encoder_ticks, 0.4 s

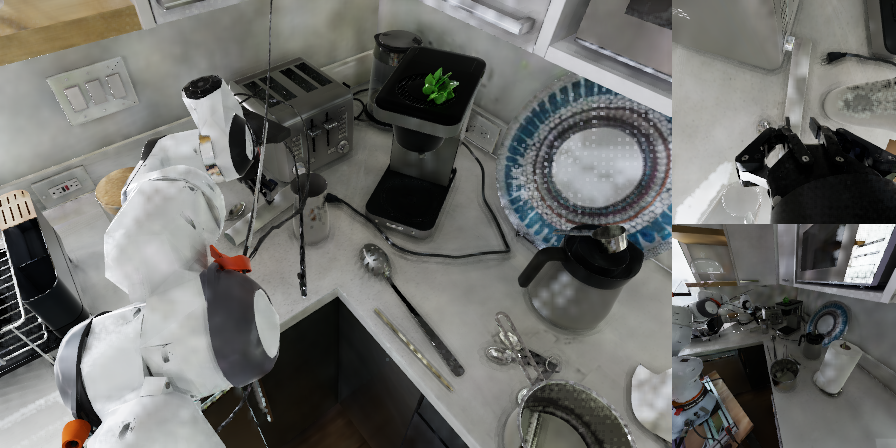R joints 44 42 -21 -71 4 123 -136, 709 361 85, 25 -7 -97, -29 -96 0, 40. Camera 92 -54 802, 62 23 -75, 35 -94 0
2553,2531,1804,1244,2093,3446,499,40

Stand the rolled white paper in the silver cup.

2550,2540,1807,1260,2101,3428,496,40
